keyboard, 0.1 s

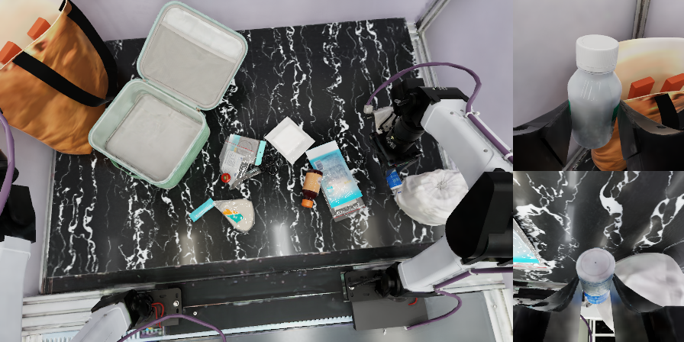R 344 709 165, 5 98 -17, 95 1 32, 28. L -496 395 212, -69 -6 72, 72 5 69, 45. Camera 768, 0 97 23, 100 0 0

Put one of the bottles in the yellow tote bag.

R> x28 L> a7 f1 w12 x45
